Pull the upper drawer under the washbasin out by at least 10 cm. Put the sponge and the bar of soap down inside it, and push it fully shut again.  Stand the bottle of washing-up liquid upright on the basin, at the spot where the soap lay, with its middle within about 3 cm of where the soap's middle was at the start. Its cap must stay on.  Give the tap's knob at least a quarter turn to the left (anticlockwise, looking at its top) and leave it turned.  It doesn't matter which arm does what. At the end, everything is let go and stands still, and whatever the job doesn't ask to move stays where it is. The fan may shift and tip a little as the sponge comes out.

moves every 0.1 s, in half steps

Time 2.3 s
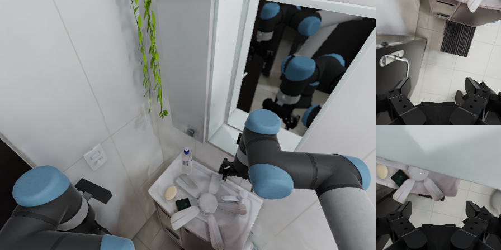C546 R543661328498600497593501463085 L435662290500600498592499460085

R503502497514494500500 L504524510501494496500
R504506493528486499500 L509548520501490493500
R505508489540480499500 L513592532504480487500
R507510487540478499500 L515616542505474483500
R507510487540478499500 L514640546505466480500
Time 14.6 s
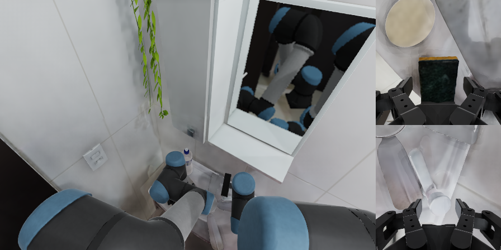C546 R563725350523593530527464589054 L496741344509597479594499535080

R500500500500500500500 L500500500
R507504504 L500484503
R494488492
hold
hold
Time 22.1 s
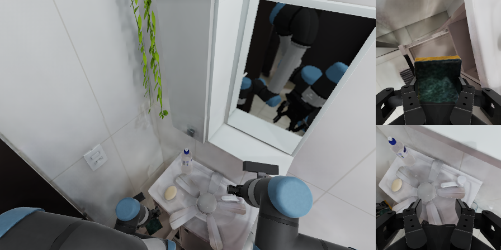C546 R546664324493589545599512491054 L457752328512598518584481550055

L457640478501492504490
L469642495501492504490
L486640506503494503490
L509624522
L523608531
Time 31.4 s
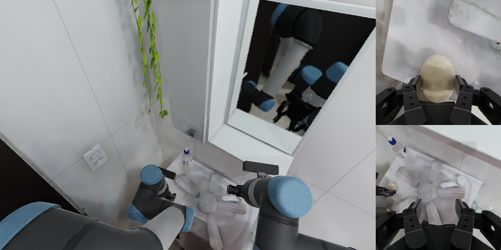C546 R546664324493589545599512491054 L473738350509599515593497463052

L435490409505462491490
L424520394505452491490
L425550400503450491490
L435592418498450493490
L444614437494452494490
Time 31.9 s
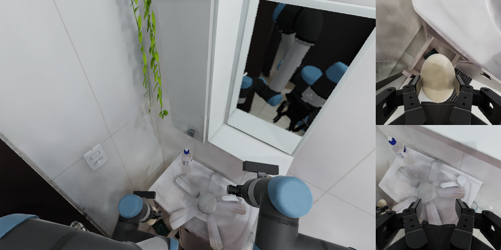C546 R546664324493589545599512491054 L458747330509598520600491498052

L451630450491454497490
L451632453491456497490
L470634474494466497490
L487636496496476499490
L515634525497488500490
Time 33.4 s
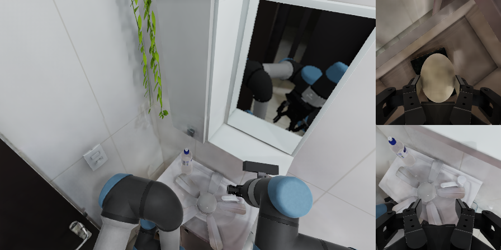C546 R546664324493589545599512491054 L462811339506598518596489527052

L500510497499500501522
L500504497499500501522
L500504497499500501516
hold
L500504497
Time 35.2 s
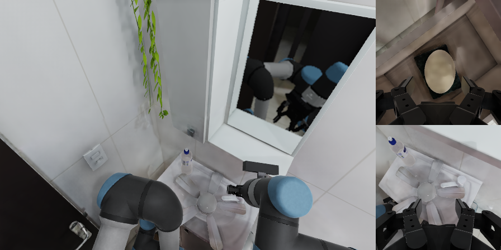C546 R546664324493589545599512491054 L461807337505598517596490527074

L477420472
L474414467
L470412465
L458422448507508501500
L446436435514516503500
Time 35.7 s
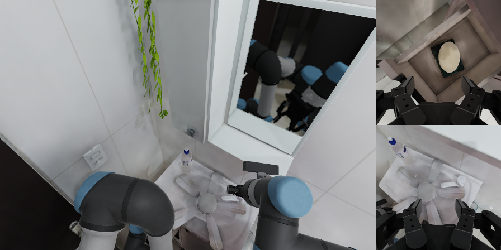C546 R546664324493589545599512491054 L454789327505598519597490524074

L439486425521528507510
L439526428527536509510
L451544439523532508510
L461532448516526507500
L471524464510518504500
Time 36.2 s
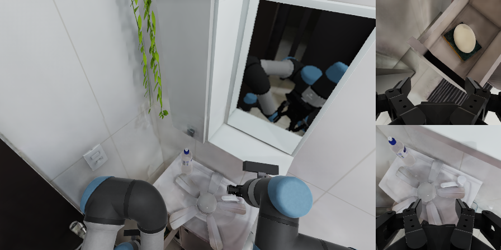C546 R546664324493589545599512491054 L443793313506594533600494500085

L474524464509518505500
L480530472506514506500
L485534478504514507500
L491540489503510506500
L497540494503508506500
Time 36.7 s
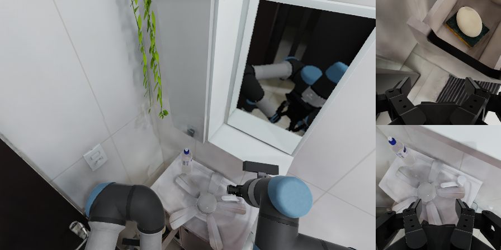C546 R546664324493589545599512491054 L439801308505593537599499489085

L504526510506506503500
L513510521506504500500
L519500529508504500500
L522500532508504500500
L532500547516508498500
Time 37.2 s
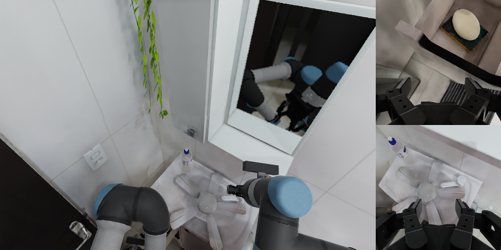C546 R546664324493589545599512491054 L443803313506591542599500486085

L541500561521508495500
L551500577527512495500
L555500581528512494500
L560500588528514494500
L561500587528512494500
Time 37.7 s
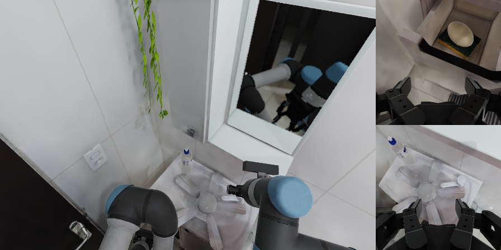C546 R546664324493589545599512491054 L454803330514580558597500477085

L560500585528512494500
L558500584528512491500
L548500568517510494500
L539498554508504497500
L528498535
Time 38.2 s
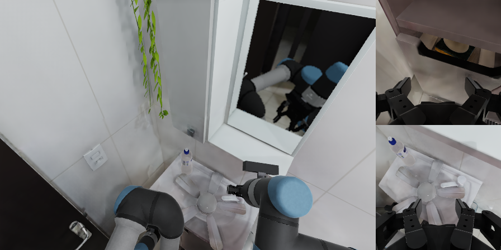C546 R546664324493589545599512491054 L465804345521571568596500471085

L522496529
L515496522
L513494521
L510494515
L506494511
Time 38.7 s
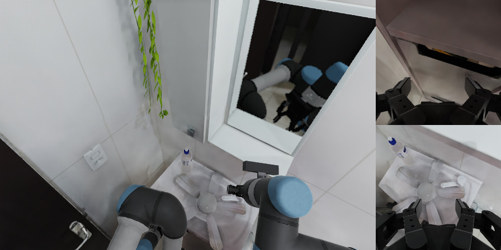C546 R546664324493589545599512491054 L468804348521571568596500471085

L504494507
L503494506
L502494507
L502494507
L502494507
L501494504
L501494504
L487486488
L474476467500502500500
L470428460500506497500
L474386467500510497500
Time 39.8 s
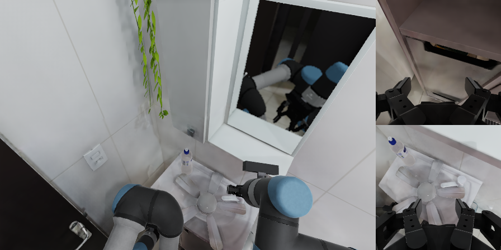C546 R546664324493589545599512491054 L464797343523571567595499469085

L478354474501510496500
L478352471501510496500
L481352473503510494500
L484352476503510494500
L494358489503508497500
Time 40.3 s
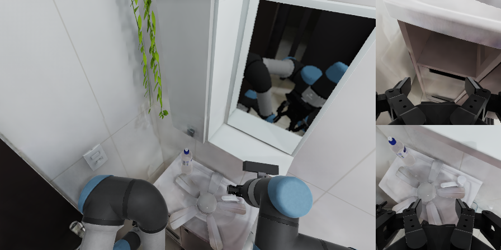C546 R546664324493589545599512491054 L460763338531568566592496461085

L500362497503506497500
L514370517504504499500
L525376526507504498500
L540388544506500500500
L548396554506498500500
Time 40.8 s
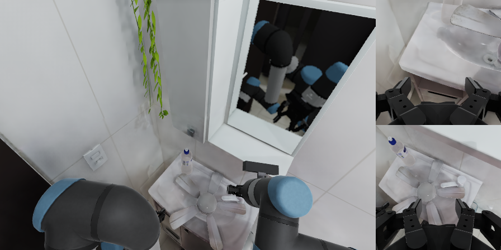C546 R546664324493589545599512491054 L466735343533565568591497459085

L562404574504496501500
L571408585506496500500
L580414596506494500500
L581418597506494500500
L578424595504494501500
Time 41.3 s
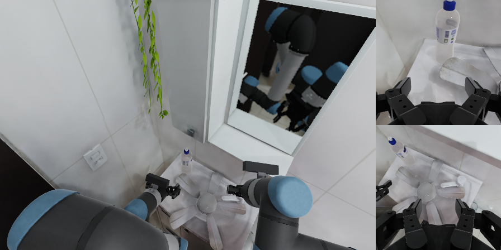C546 R546664324493589545599512491054 L482715363530562572593499462085

L574426591504494501500
L558440570
L545452551
L522476524
L509490511
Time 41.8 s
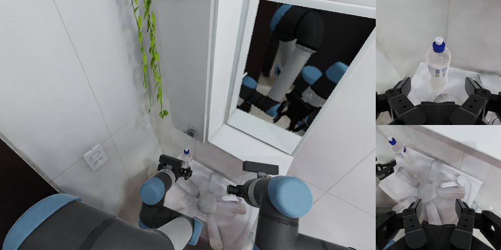C546 R546664324493589545599512491054 L493704376528561574593499464085

hold
hold
L506512514
L512526531
L518538545
L519542546
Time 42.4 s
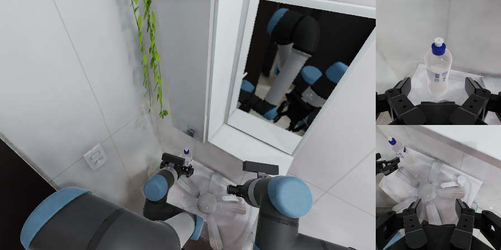C546 R546664324493589545599512491054 L495708382529561574593499464085

L516538544
L515536539
L515534536
L513536535
L512532534
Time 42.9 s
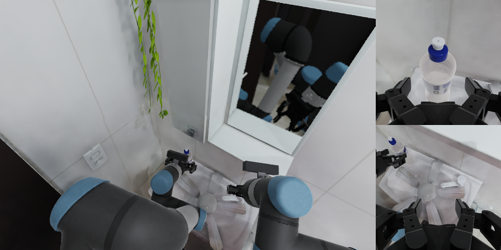C546 R546664324493589545599512491054 L499715391529561574593499464085

L511532532
L509528528
L506526523
L502516513500500500460
L499510504500500500460
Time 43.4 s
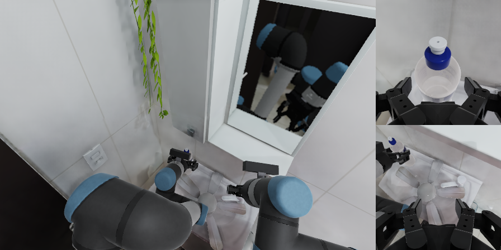C546 R546664324493589545599512491054 L501719396529561574593499464075

L497506500499500501460
L497506500499498501460
L497506500499498501460
L497506500500500500460
L499506499499500501460
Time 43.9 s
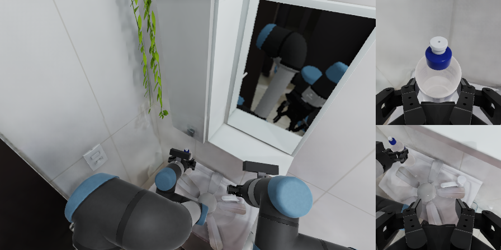C546 R546664324493589545599512491054 L501719396528561574594500465055

L499506499
L499506499
L499506499
L499506499
L499490499
L499474499
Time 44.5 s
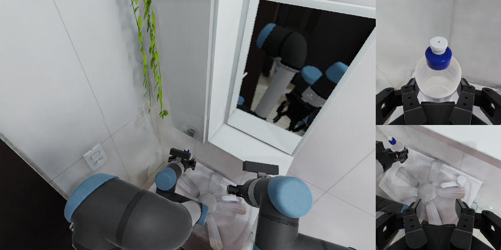C546 R546664324493589545599512491054 L501718396528561574594500465054

L499476499
L499488499
hold
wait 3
L479496491
L459496480
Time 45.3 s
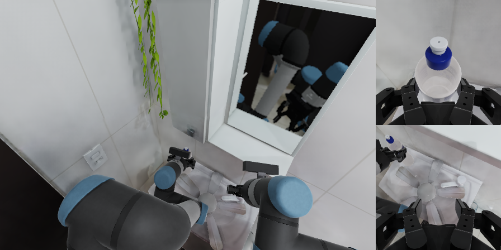C546 R546664324493589545599512491054 L499716395527561574594500465054

L436496469
L429496467501498499490
L424494466
L426494465
L434494462501498501490
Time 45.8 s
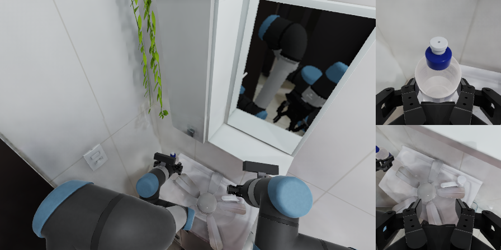C546 R546664324493589545599512491054 L483716387527561574594500466054

L443496459
L457496456
L462496453501498499490
L475496445
L483496442
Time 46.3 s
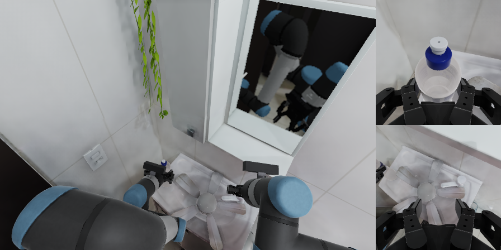C546 R546664324493589545599512491054 L474716376526561575595500468054

L500496442
L513496443501498499490
L522502451
L523508461
L518510481
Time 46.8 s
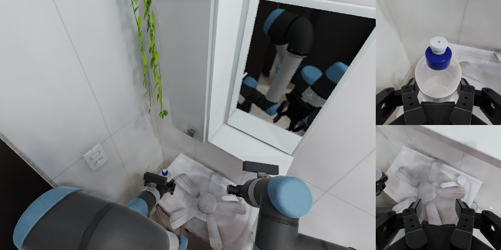C546 R546664324493589545599512491054 L477717365525561575595500469054

L510512493
L503514500
L500514500
L501510501500500500531
L501504501500500500531
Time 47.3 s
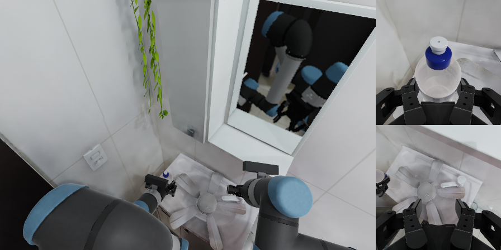C546 R546664324493589545599512491054 L477719364525561575595500469058

L501504501500500500531
L500504500500500500522
L500504500500500500510
hold
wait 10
L495484485
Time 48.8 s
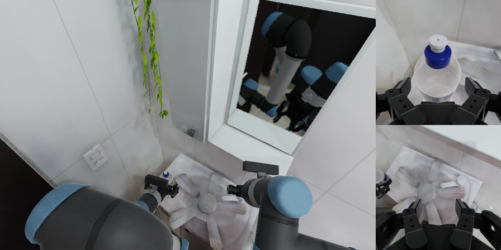C546 R546664324493589545599512491054 L477719364525561575595500469085

L489470468
L483450442
L479440430
L474436417
L473440416
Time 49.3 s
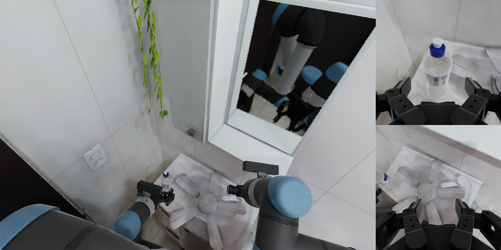C546 R546664324493589545599512491054 L473708350525561575595500469085

L476454427
L480464440
L489482468
L495492485
hold
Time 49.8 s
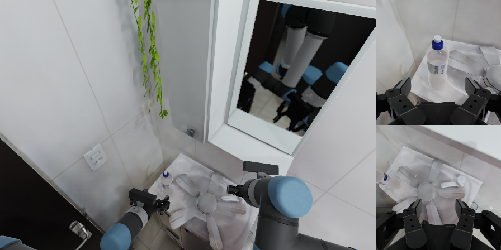C546 R546664324493589545599512491054 L470702341525560576595500469085

hold
hold
hold
hold
hold
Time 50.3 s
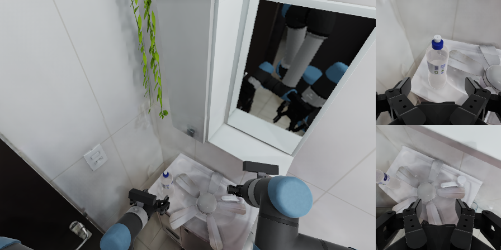C546 R546664324493589545599512491054 L470702341525561576595500469085

hold
hold
hold
hold
hold
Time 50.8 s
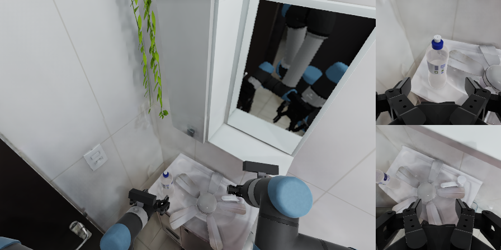C546 R546664324493589545599512491054 L470702340525561576595500469085

done
